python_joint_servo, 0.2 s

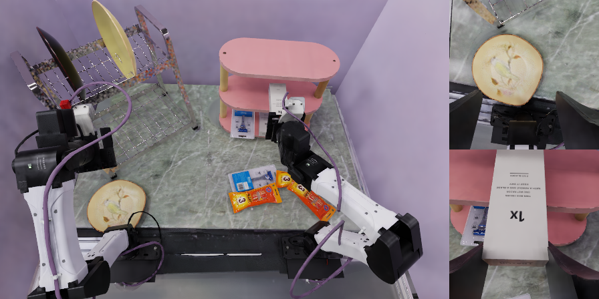R joints 32 63 46 3 34 5, 348 -189 262, 98 -3 -19, -2 -100 4, 55. L joints 9 57 90 -84 -1 0, 174 337 316, 62 11 -78, 17 -99 0, 77. Camera -172 13 941, 52 -2 -85, -1 -100 2
right.servo_j([0.564, 1.101, 0.808, 0.057, 0.588, 0.094])
right.gripper.move(0.055)
left.servo_j([0.154, 1.001, 1.574, -1.470, -0.013, -0.005])
left.gripper.move(0.077)

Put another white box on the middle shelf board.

right.servo_j([0.518, 1.215, 0.908, 0.130, 0.536, 0.078])
right.gripper.move(0.039)
